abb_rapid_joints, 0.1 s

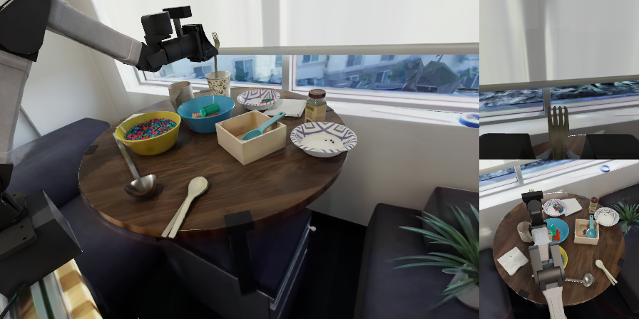R joints 7 127 91 38 1 0, 654 74 184, 99 10 4, 10 -100 0, 13. Camera 137 -587 335, 54 62 -58, 70 -70 -10
MoveAbsJ [6.7,127.1,90.9,38.5,1.1,-0.1], vmax, fine, tool0;
g_MoveTo 12.7;

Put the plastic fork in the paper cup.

MoveAbsJ [6.6,131.0,91.5,37.0,1.0,0.4], vmax, fine, tool0;
g_MoveTo 0.0;
